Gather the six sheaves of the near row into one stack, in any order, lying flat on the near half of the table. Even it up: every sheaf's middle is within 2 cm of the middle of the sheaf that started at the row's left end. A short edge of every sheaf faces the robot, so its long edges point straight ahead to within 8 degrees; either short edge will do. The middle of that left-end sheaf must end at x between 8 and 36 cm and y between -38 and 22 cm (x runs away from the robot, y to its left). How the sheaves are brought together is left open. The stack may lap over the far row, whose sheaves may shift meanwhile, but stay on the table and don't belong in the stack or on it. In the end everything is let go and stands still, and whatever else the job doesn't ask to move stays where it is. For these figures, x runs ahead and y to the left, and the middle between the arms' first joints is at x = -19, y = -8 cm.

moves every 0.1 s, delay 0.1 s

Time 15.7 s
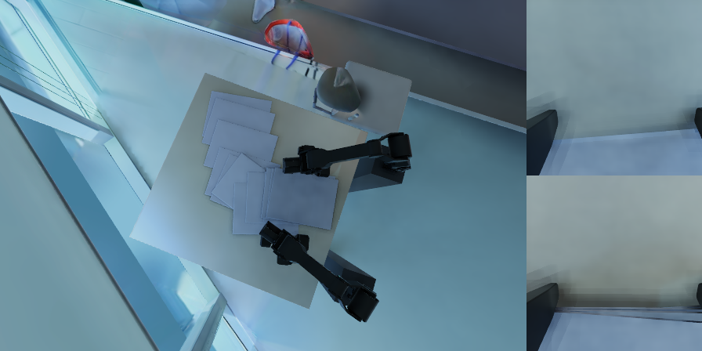C582 R540770290499600502600501490086 L517771219499600500401499510086

R500500490
R500498485
R500499488 L500500500
R499501491
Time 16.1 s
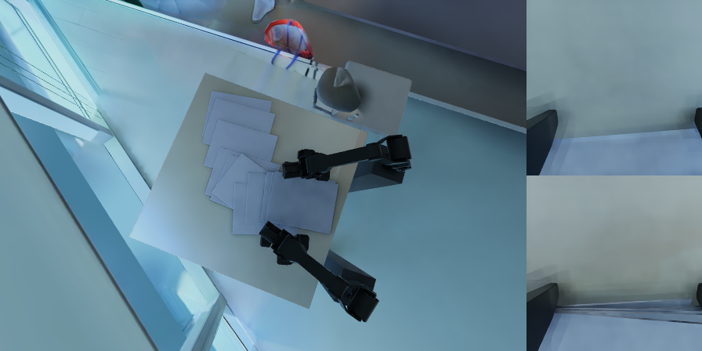C582 R540770286499600501600501490086 L517771219499600500401499510086

R498500493
R498501492
R499501493 L500501500
R499501495
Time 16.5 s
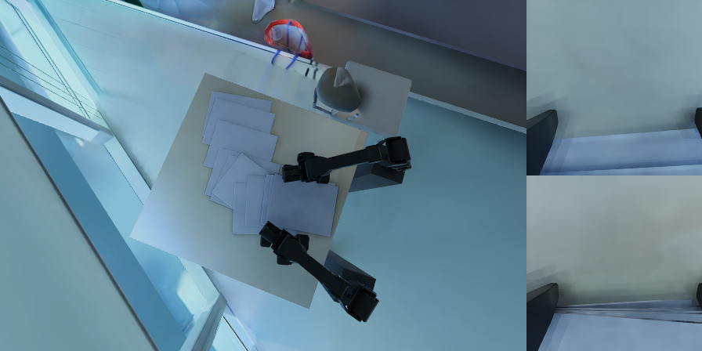C582 R540770284499600501600501490086 L517771219499600500401499510086

R499500499500500500477 L500499498500500500479
R500498502500500500477 L500497496500500500479
R495498502500500500471 L499498497500500500472
R488495504500501500491 L500499498500500500491
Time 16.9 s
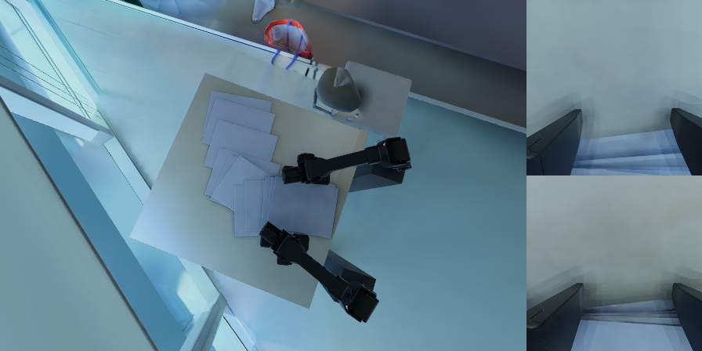C582 R540770282500600501600500491055 L517771219499600501400499510056

R485495504501501500491 L500499499500500500490
R489499502500500501508 L500499499500500500509
R488500502500500501479 L499499500500500500480
R487500502500500500482 L500499500500500500482
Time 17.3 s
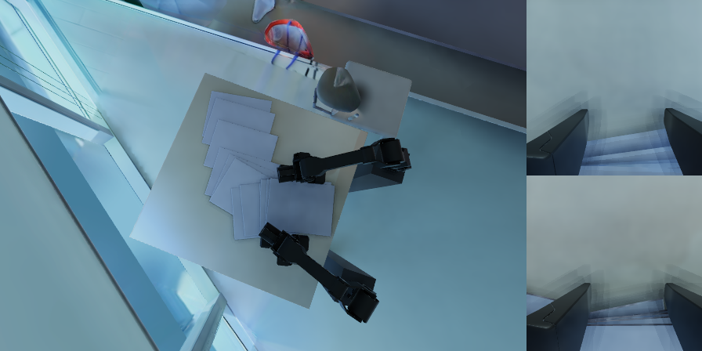C582 R535770283500600501600500490039 L517770218499600501400499510040

R484497503501500500495
R488498502501500501506 L500499499500500500506
R488498502500500501486 L500500499500500500486
R486498502500500500488 L500500500500500500490
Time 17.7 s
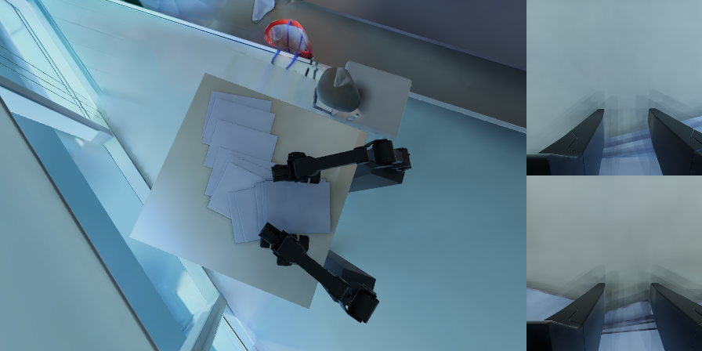C582 R530770284500600501600500490022 L517770218500600501400499510023

R486498502
R487500502 L500502500
R488502502 L500503500
R492501498 L500502504
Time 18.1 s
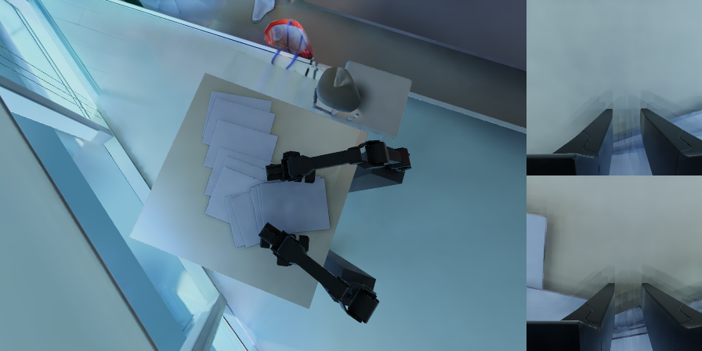C582 R525770284501600501600499490015 L517770218500600501400500510017

R496500493 L500502508
R499501491 L500502510
R499502491 L501503510
R499501491500500501513 L502503508501500500513
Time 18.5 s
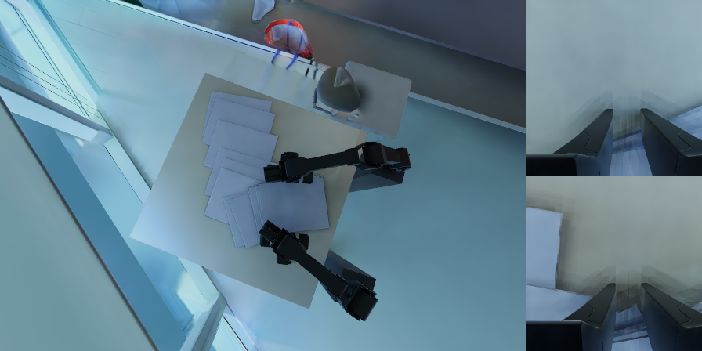C582 R524770284500600503599500490015 L517771219499600498400499509017

R499500491499499501513 L502502508501500500513
R500501491499499500519 L503502508501501499520
R501501491499499499513 L504502508501502499513
R500500490499499500521 L504502509502501499522
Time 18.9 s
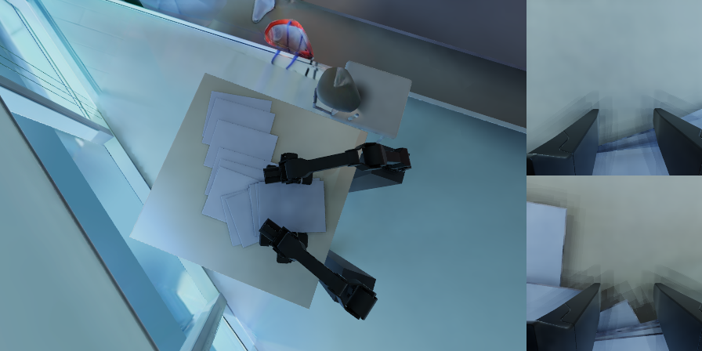C582 R523770283499600504599502489038 L515771219497600497400497507038

R501501490498499499512 L507503517504503498513
R500501491498499500521 L505502513502503499522
R501501489498499500512 L509503521505504497513
R501501489499499500521 L506502516503503498523
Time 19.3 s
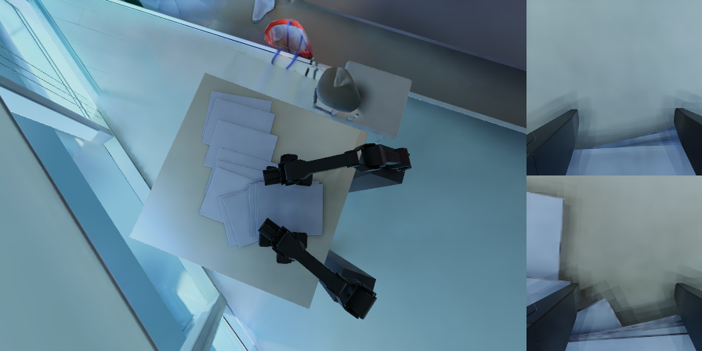C582 R522770283499600504599501488064 L515770219496600495400496506064

R502501487499498499514 L506502514503502498514
R505502486498499499508 L509504523507506497509
R509500478496500499500 L506503514504507498500
R510501483498502499500 L505503519507510498500
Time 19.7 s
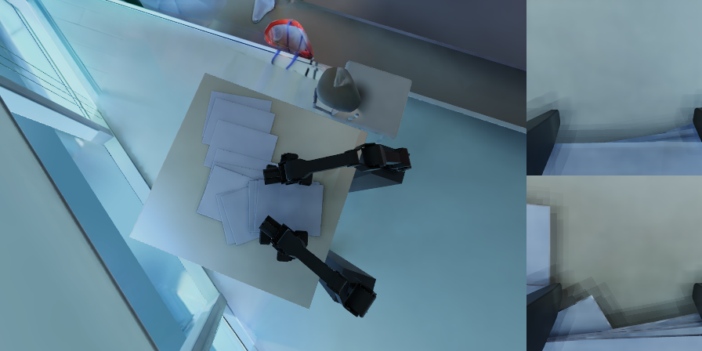C582 R523770283499600506599501486081 L516770220497600494400497506083

R509502490498503500500 L504502513504510499500
R508501488498502500500 L503501512503508499500
R508501487498502500500 L503500511503507498500
R509502486497502499500 L504500510502508498500
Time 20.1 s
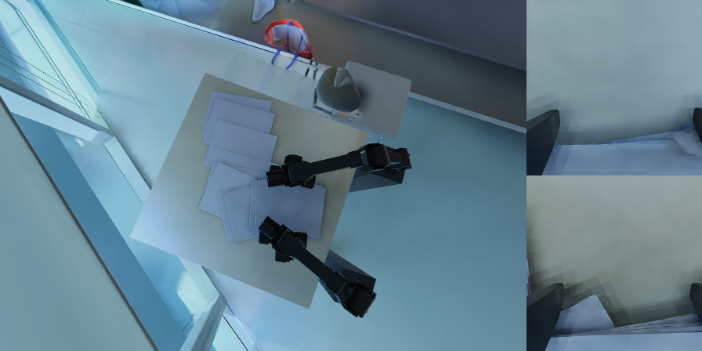C582 R526770282499600506598502479079 L515770220497600495401497513083

R509501486497502500500 L503499510503508499500
R509503487497502500500 L503500511503507499500
R511501476494502500500 L504501510503507498500
R508501483497502500500 L503500506502505499500
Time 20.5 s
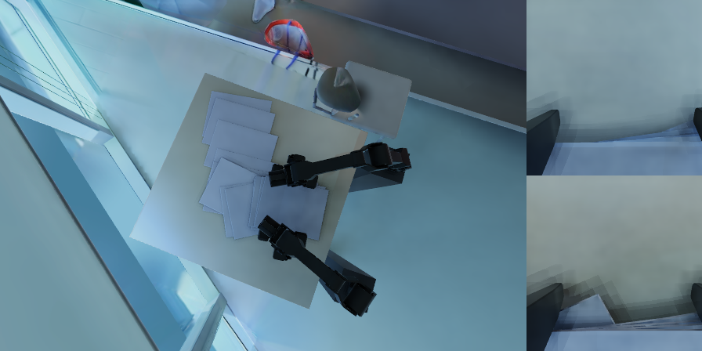C582 R528770282500600507597502475080 L514770222497600497402498521083

R505502487497501500500 L503500508502505499500
R504500477494501501500 L504501508502505499500
R505501484497502501500 L503503506501505499500
R500500500500500500500 L500500500500500500500
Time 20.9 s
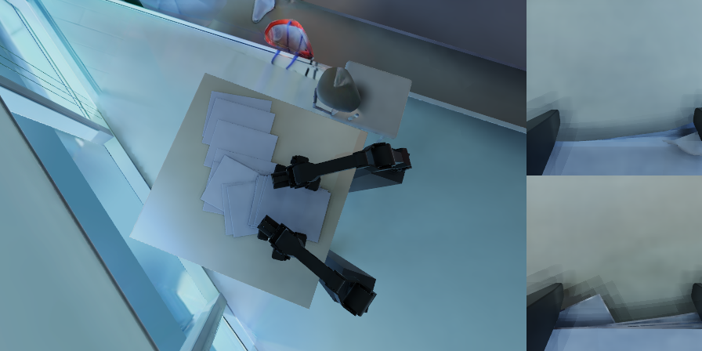C582 R531770282501600507596501471080 L514770223497600497403498525083

R500500500500500500500 L500500500500500500500
R501500502 L501501503
R500500501 L502501502
L502501502
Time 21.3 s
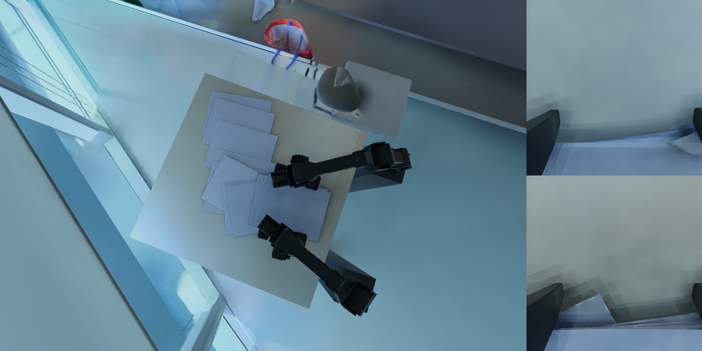C582 R531770282502600508596501471080 L515770223497600498403498526083

L502501502
L501501502
L501501502
L502500502
R501498506496502501500 L499500497502501498500
R503497512492504502500 L497500492503501497500
